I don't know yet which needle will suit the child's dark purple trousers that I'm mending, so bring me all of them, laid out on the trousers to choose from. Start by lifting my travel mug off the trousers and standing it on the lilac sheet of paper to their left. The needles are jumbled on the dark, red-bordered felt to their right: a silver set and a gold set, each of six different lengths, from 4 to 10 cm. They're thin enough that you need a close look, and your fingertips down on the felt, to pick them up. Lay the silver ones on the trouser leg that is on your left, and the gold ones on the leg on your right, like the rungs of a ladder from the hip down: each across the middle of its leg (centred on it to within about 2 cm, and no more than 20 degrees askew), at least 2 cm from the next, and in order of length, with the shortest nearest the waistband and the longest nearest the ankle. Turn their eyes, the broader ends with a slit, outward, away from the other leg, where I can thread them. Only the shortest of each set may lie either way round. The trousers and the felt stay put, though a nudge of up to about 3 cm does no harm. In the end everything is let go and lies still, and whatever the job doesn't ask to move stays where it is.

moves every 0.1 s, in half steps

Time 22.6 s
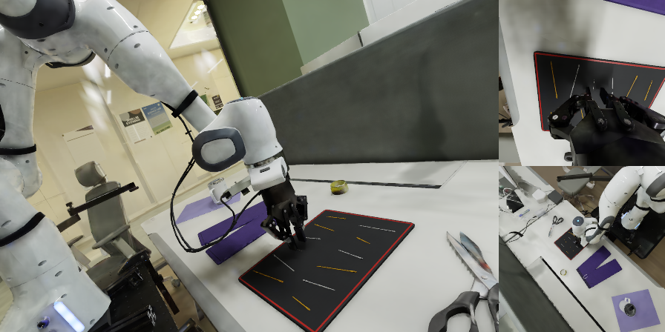C511 R496584386501600500578499563030e424429384

hold
hold
hold
hold
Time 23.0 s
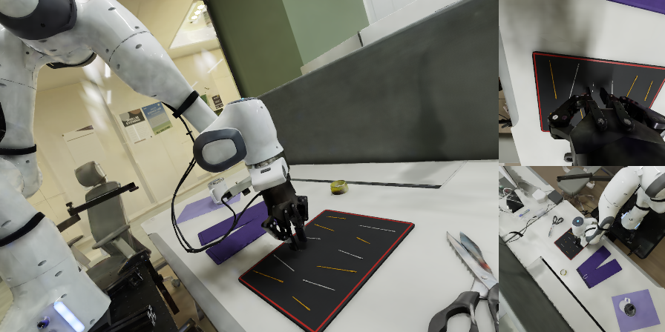C511 R496585386501600500578499562030e424430384

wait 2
R500502500
R503506498498502501500
R503512498
R505516497
R505518497
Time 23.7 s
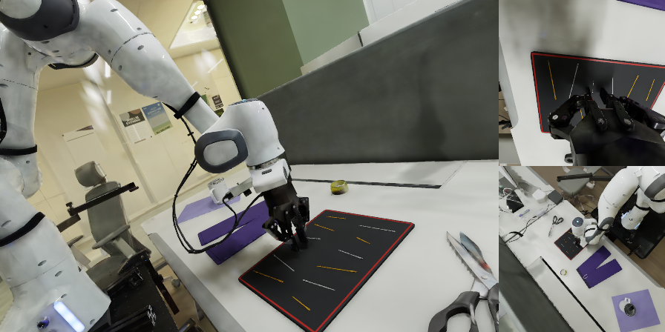C511 R496586386501600500579500562030e425431384

R503518498
R503518498
R503516498
R504516500
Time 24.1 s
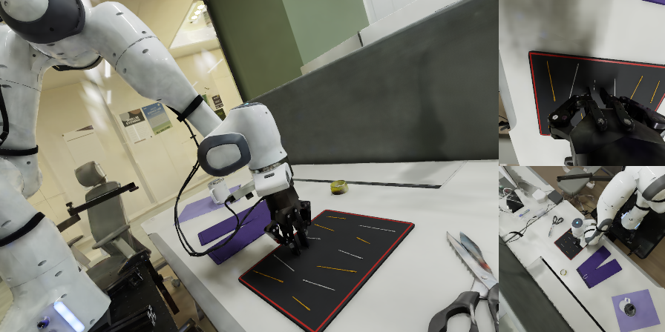C511 R496588386499600499579501562030e427432385

R504516500
R500500500500500500500
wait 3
R500502500
hold
R500504500
R500506500
R500506500
R500508500
R500508500
R500508500
R500508500
R500508500
R500508500500500500470
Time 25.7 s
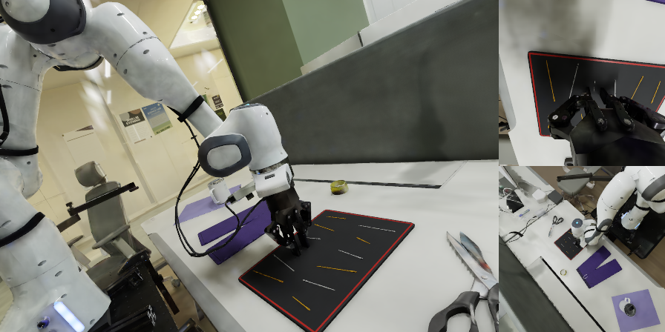C511 R496589386499600500579501561029e427433385

R500508500500500500470
R500508500500500500472
R497504499500500500482
R495498499500500500492
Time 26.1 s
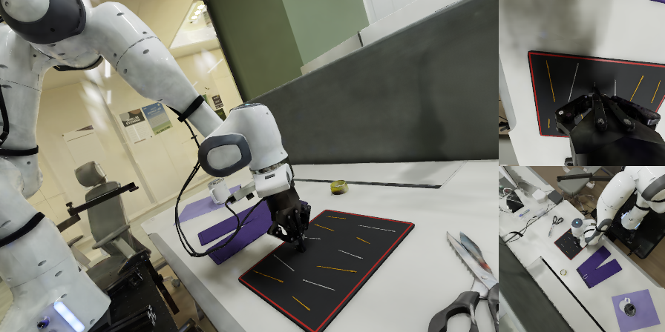C511 R496589385499600500579501561001e427432385

R496498500
R496498500
R496498500
R495498499
R496498500
R496498500
R496498500
R496484500
R496472500
R496454505
R495434510
R493428516
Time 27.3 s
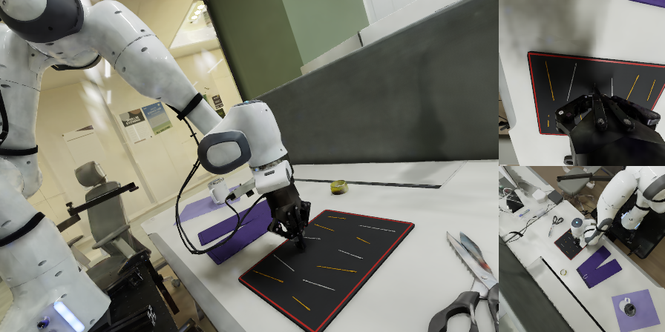C511 R497586387500600500579500561001e426431385

R487428517
R485444509
R481460500
R483472492
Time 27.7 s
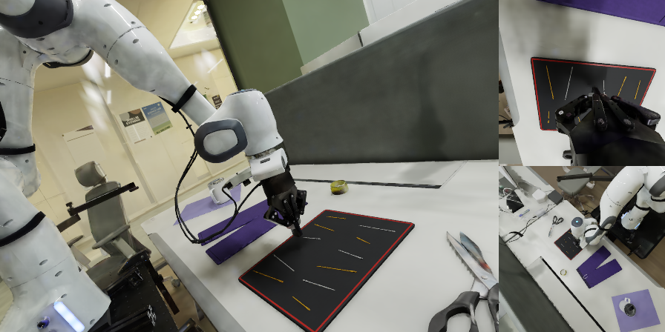C511 R497581390501600501579499561001e422428385

R484478489
R486480488
R487478489
R489480493
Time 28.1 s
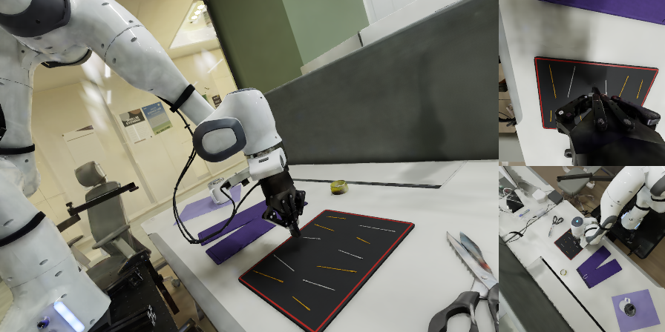C511 R496580389500600500579500561001e421427385

R492482495
R495490499
R497496499
hold
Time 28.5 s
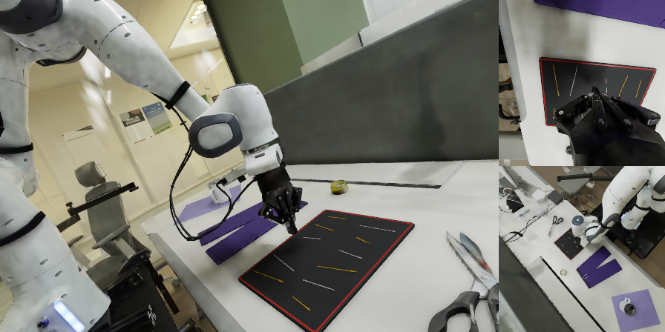C511 R495577388499600500579501561001e419426384

R503504501
R503504501
R504504500
R504504500
R504504500
R504504500
R504504500
R504504500
R504504500
R504504500
R504504500
R504504500
R505504501
R505502501
R505502501
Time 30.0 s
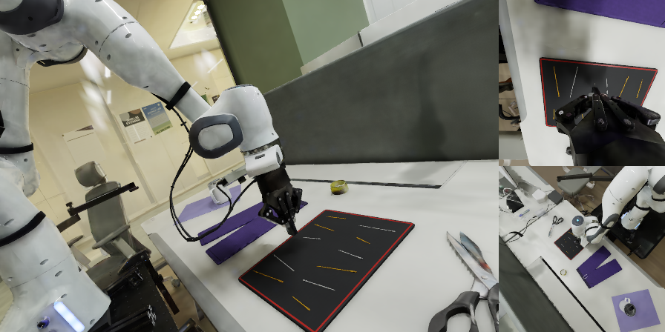C511 R495578388499600500579501561001e420426385

R504500500
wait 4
R499500505
R499500510
R497500537501504497500
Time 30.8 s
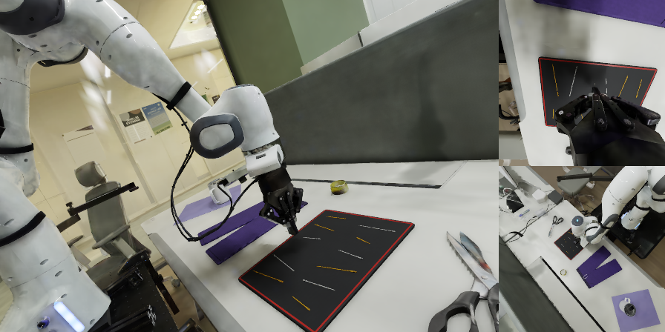C511 R496578388499600499579501561001e420426385

R495500564501508497500
R489502609501512497500
R483504644501516497500
R472504669500520500500
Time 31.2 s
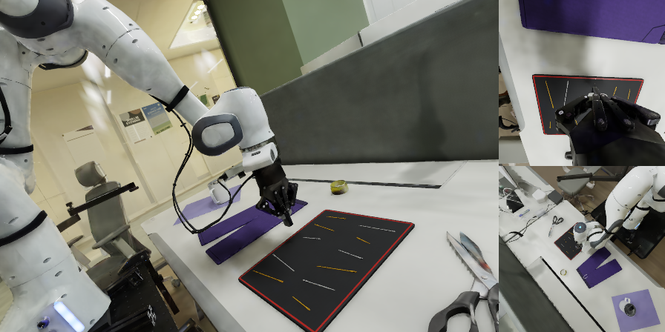C511 R494578400500600499582500557001e418426389

R462506680500522500500
R451506680500524500500
R441506676501524502500
R431506671499526503500
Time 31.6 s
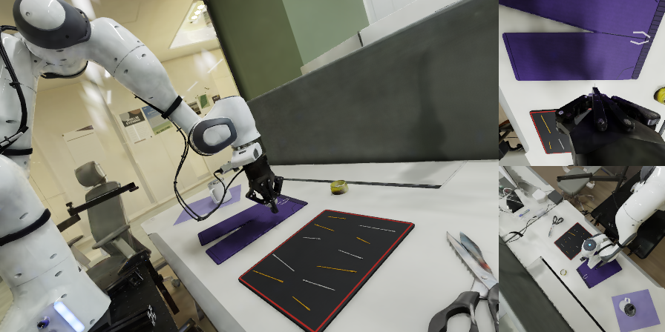C511 R487578431502600499588499547001e413428402

R423506666500526504500
R416510659500526504500
R411516650499524503500
R419526624499522503500
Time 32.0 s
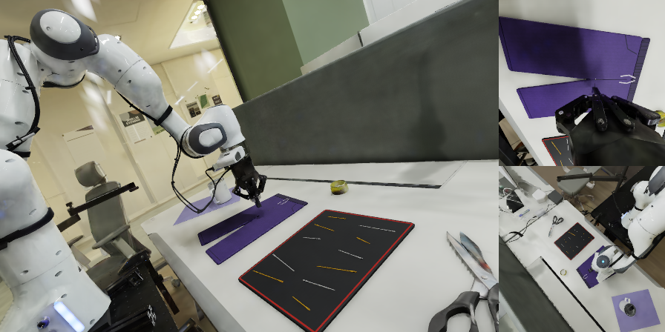C511 R476579454502600500592499538001e407430410

R429534599499520503500
R454540563499514503500
R477540535499510503500
R495534515501506502500
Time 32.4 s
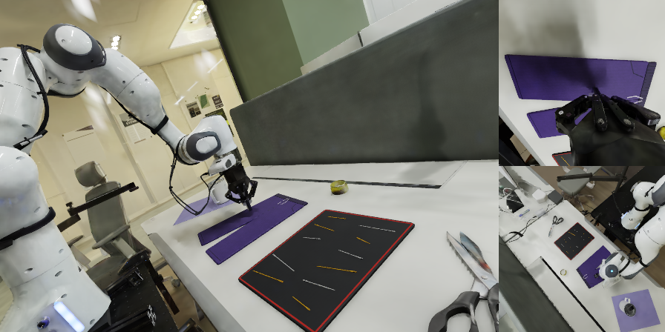C511 R466584466501600498595500532001e403434418

R501528506
R503520505
R502514508
R501510509
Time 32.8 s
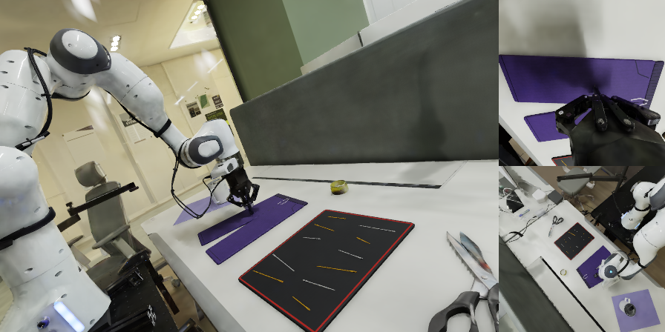C511 R466588466501600497595500531001e404437419

R501506509
R501504509
R500504507
R500504507
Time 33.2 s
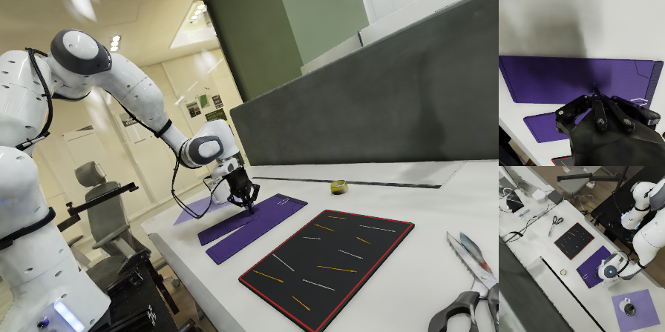C511 R466588466501600498595500530001e405437420

R499504505
R499504505
R498504504
R497504502
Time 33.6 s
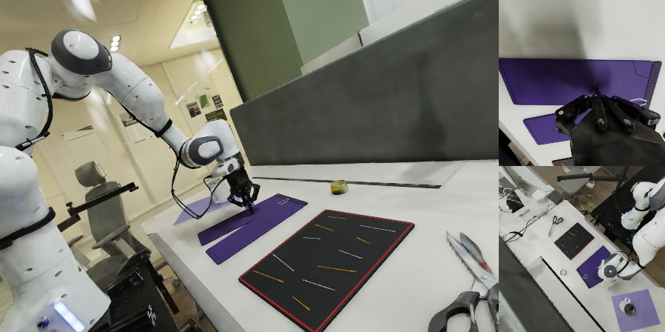C511 R466588467501600499596500529001e405437420

R497504502
R497504502
R497504502
R497502502
R496500500
R497498499501500502514
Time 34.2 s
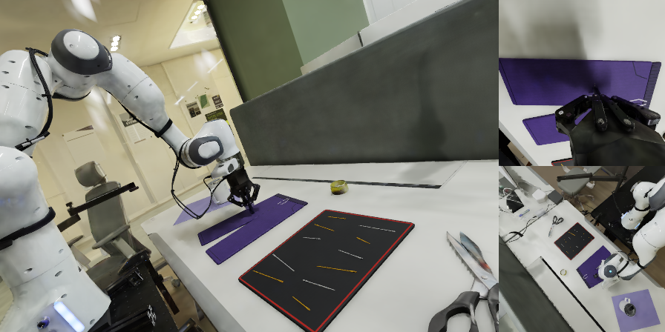C511 R466588467501600500596499530001e405437419

R497498499500500500512
R497492499498500501510
R496486498
R499470494
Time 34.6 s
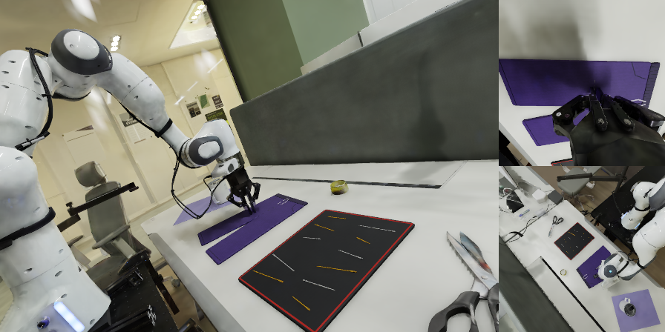C511 R467588468501600500596499529012e405437419

R503454489498498501500
R522442468498492501518
R539430446498488501518
R566440404498480504516
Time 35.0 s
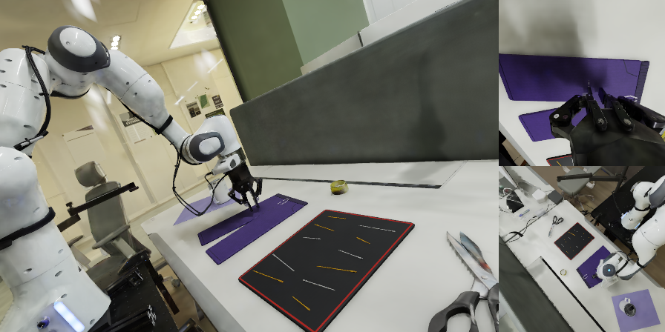C511 R471584466502600501594497533027e406436417

R582452373496474505507
R589464343495468503500
R588474329493466504500
R576476325495464503500
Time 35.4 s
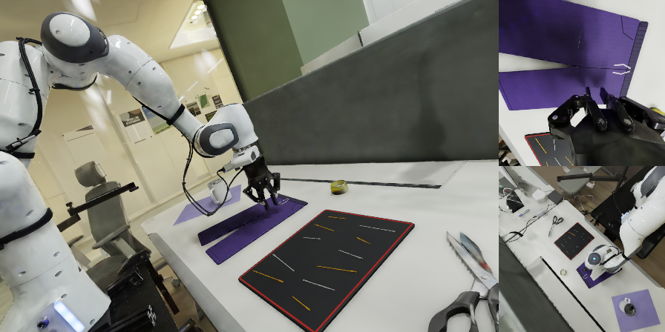C511 R488582446502600501589497546031e414434409

R568476327496462505500
R556478327496462505500
R549478327496462505500
R537482330498462504500
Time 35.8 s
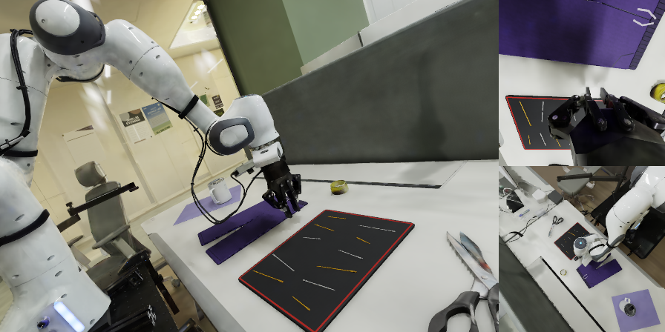C511 R501582419502600500580498560031e422434399

R528486335499462505500
R515494360499468505500
R506502384498472504500
R496510425498480504500
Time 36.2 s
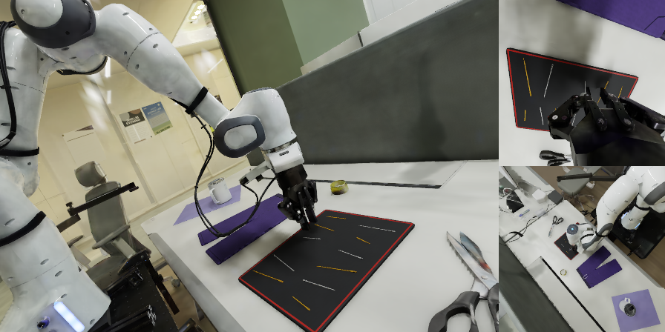C511 R507583399501600501571498570031e426434389

R488520458497486502500
R487522482497490502500
R489520493496494500500
R492514495
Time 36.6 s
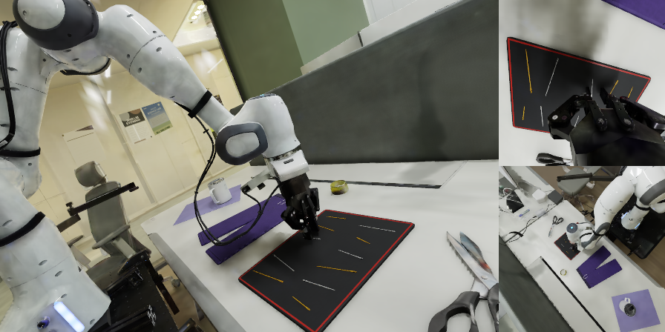C511 R506587395500600501568499574031e429436387

R496508493
R498504492
R499502491
R500500493
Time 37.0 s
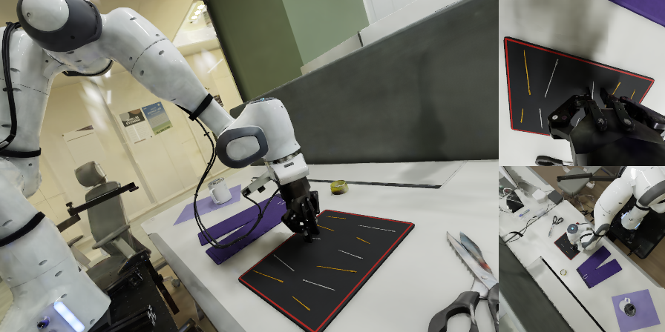C511 R505589395500600501568499574031e430437388

R500502493
R500504493
R500506493
R500506493
R500506493
R500506493
R500506493
R500506493
R500506493
R500506493
R500506493
R500506493497498499470
R500506493497498499470
R500506493497498499472
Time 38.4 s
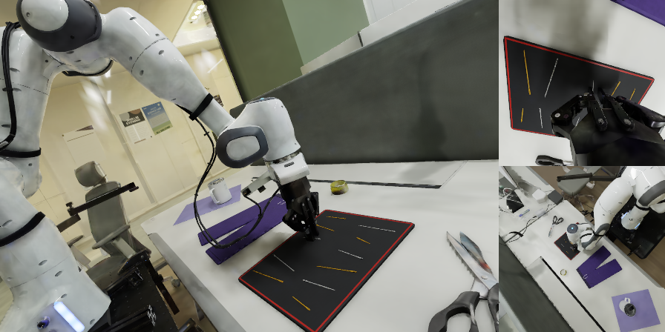C511 R506588395500600501568499574014e430437387

R499508494497496499482
R496502493497496499492
R497500495
R495500496
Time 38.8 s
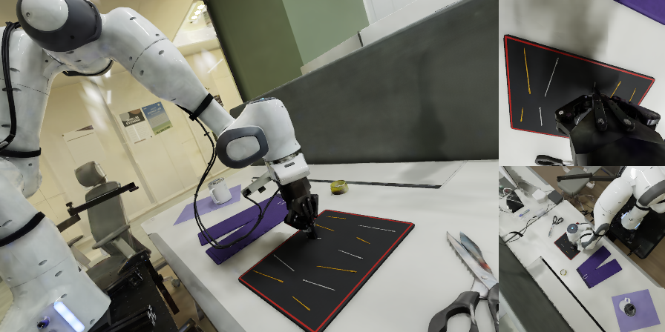C511 R506589394500600501567499574000e430437387

R495500496
R495500496
R495500496
R495500496
R495500496
R495488496
R495474496
R493456500
R491436505
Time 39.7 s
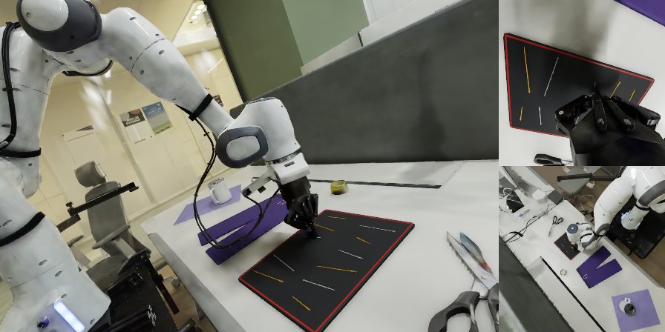C511 R506588395501600500566499575000e429436388

R490428511
R482426513
R476440507499504505500
R474454500499506505500
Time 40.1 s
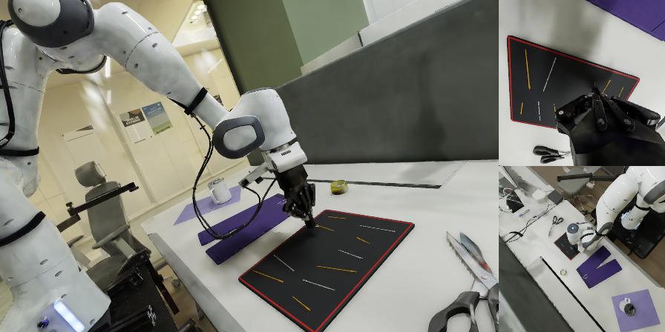C511 R507582398503600501565498576000e427433388

R475466494499506505500
R478472490499506505500
R478474490499506505500
R480472491499506505500
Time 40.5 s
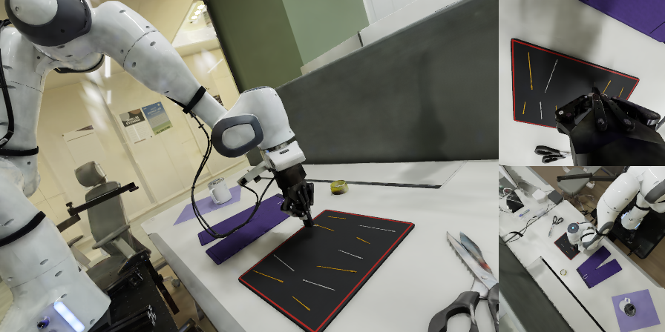C511 R506581397502600500565498576000e426432388

R482474494499504505500
R487478498
R493486500
R496496500
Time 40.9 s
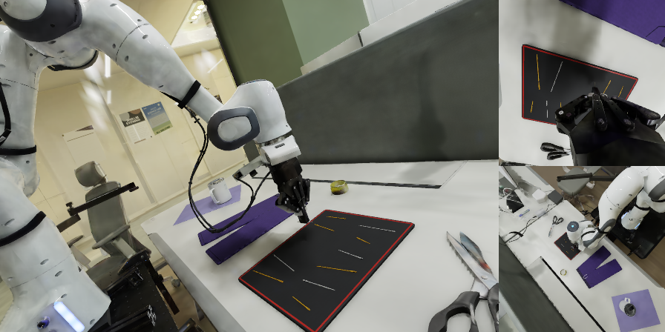C511 R504578397500600500567500575000e423430387

R499504498
R502508499
R504508500
R507506500
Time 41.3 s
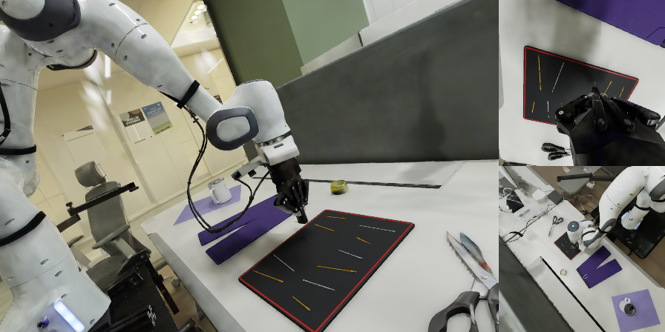C511 R503578397500600500567500575000e423430387

R507506500
R507506500
R507506500
R507506500
R507506500
R507504500
R508502502
R508500502
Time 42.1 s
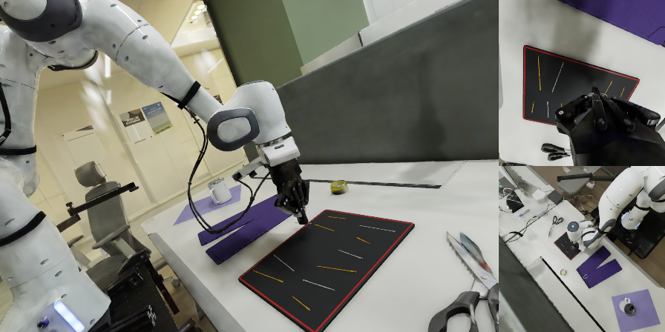C511 R504578397500600500567500575000e423430387

R505500501
hold
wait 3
R499500503499498498500
R497500507499494498500
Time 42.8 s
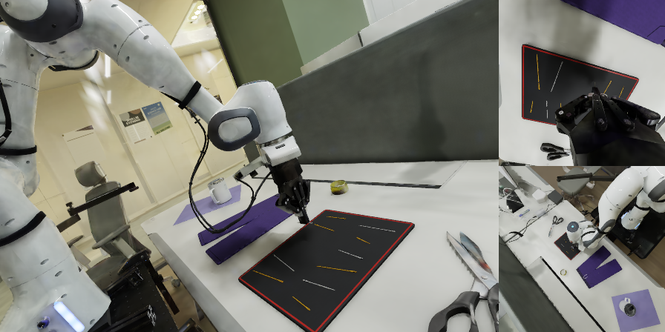C511 R504578397500600500566500575000e424430388

R491500527500476500500
R483500548500458500500
R470502582502430499500
R460500607502408499500
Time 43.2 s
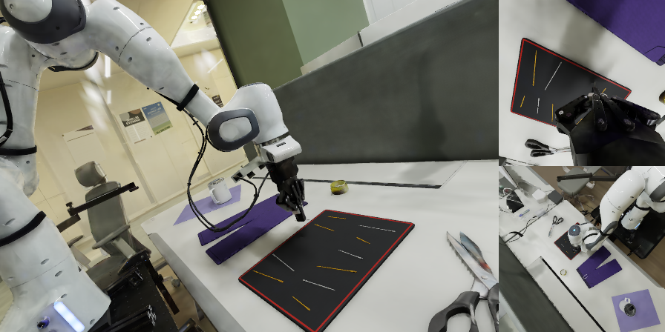C511 R503579404500600499548501588000e423430389

R446500622503390501500
R437498627503380501500
R428496624503376501500
R423494620502374499500
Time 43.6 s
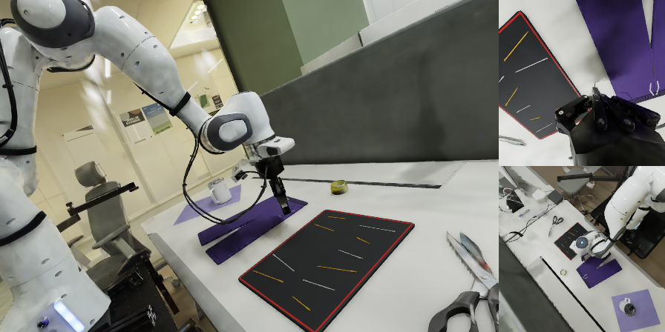C511 R495580424500600500490500600000e422430392

R417494614502372499500
R412492610502372499500
R406490607501372502500
R403490602500372500500
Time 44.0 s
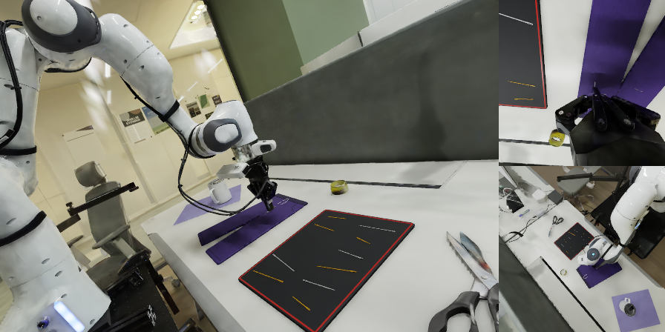C511 R484580442500600500432500573000e420430395

R400488596500372500500
R395490592500372500500
R395496585501376502500
R395502578501378502500
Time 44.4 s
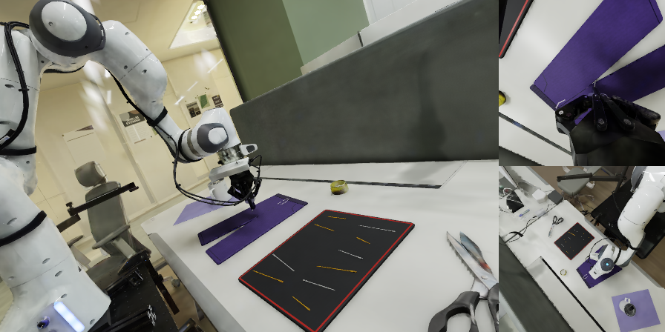C511 R469580458500600500402500518000e418430398

R409514562501396502500
R424524549501412502500
R448532530501440502500
R468536517503462501500
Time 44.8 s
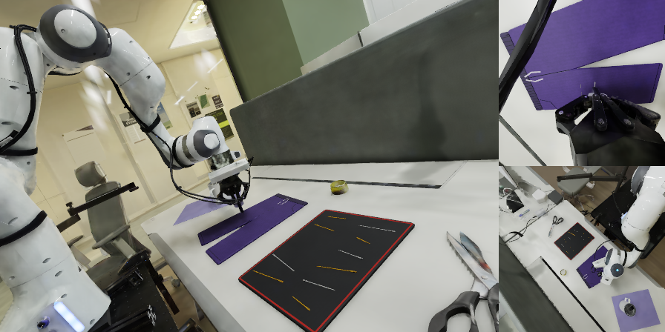C511 R458584466499600499403499478000e418432401

R484530508503478501500
R495524503502488499500
R501516502502492499500
R505510504502494499500
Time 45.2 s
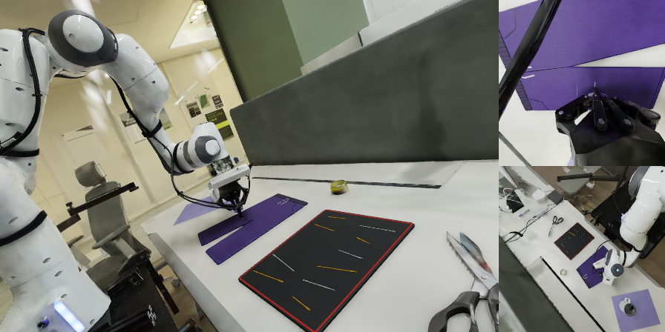C511 R457588466499600499404498472000e420434402

R506506506
R506504506
R504504507
R503504505
R503504505
R503504505
R503504505
R503504505
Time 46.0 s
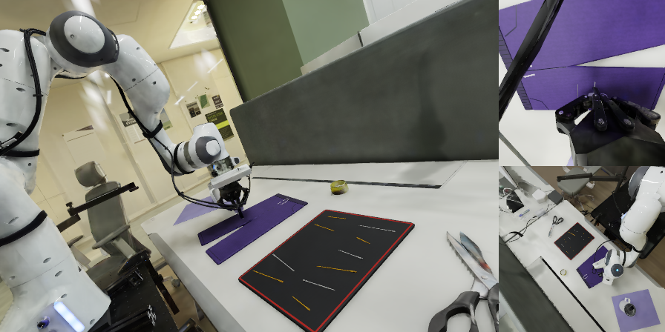C511 R457588466499600500404499471000e420435402

R502504503
hold
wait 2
R500502500
R500498500
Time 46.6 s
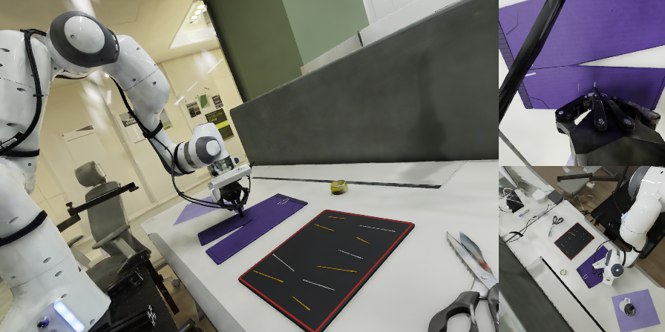C511 R457588467499600500405499470000e420435402

R500498500500500500514
R500496500500500500512
R500490500500502500510
R500500500500500500500
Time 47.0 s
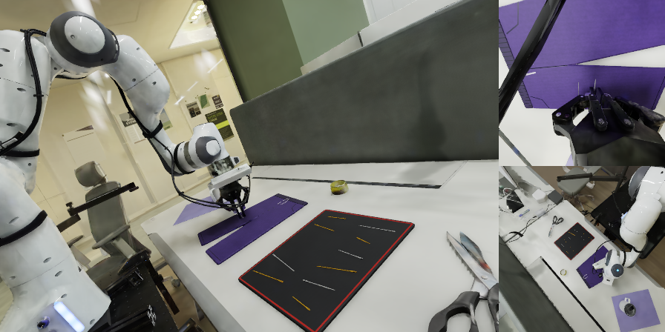C511 R457588467499600500405499470013e420435402

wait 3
R500494500
R503488501
R506472499
R509456495
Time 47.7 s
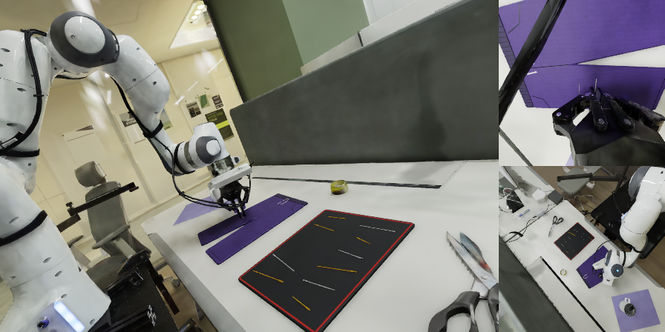C511 R458588467500600500405500469012e420435402

R529442478500500500518
R544432461498498501518
R572438430498496501516
R592450409497496502507
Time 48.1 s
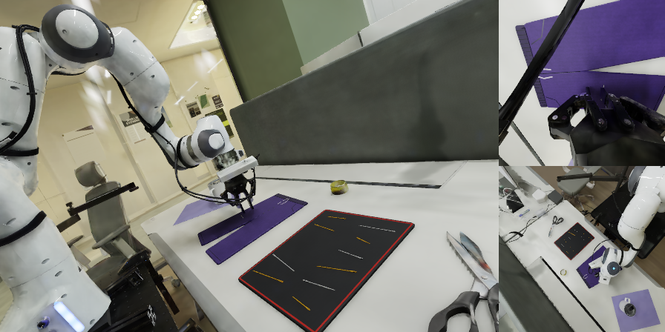C511 R467583463502600502406502467031e421433398

R604464387496494505500
R608472378496494505500
R605476373497492507500
R600480371499492505500
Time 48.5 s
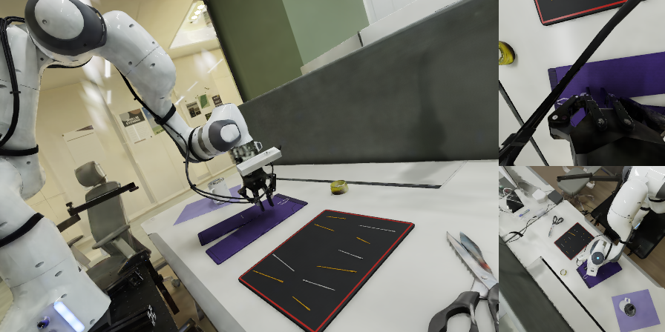C511 R483581447502600501407502464031e425432389

R593484368500490507500
R588488367500490507500
R583490363500492507500
R577490362500492507500
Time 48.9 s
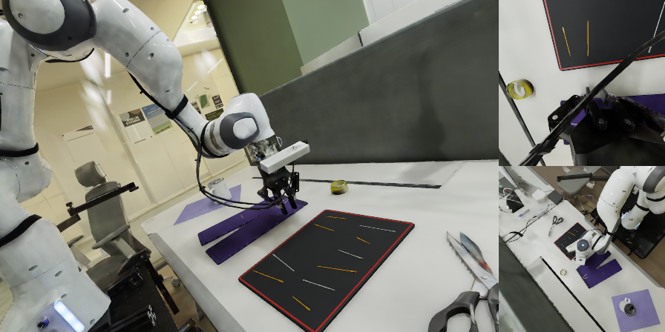C511 R501581423502600500409502458031e430434377

R571490356500492507500
R565488350501490506500
R558488345501490506500
R552488339501492506500
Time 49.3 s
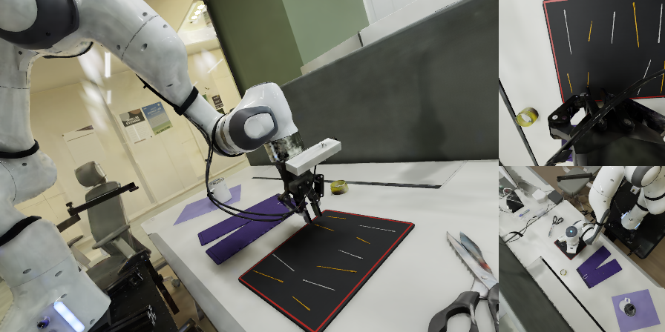C511 R512581402502600500411502454031e432435368

R542492343501492506500
R535496345501492506500
R524504371501494506500
R515512395501494506500
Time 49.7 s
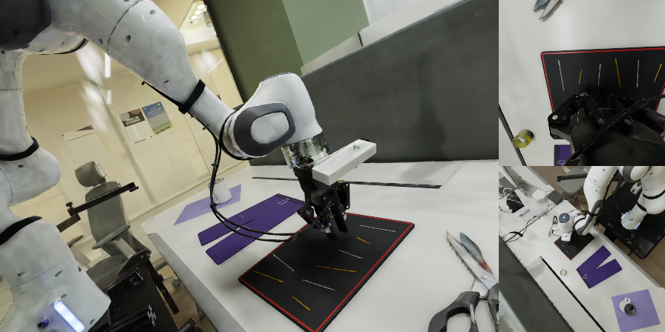C511 R519582374502600499414501450031e433438356

R505518436501496506500
R501520467503498505500
R499518491
R499512503
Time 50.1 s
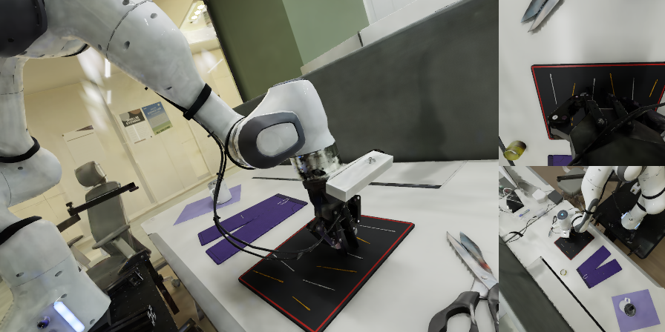C511 R520587367500600500414500448031e435441352

R502506503
R502502503
R504500502
R503498501
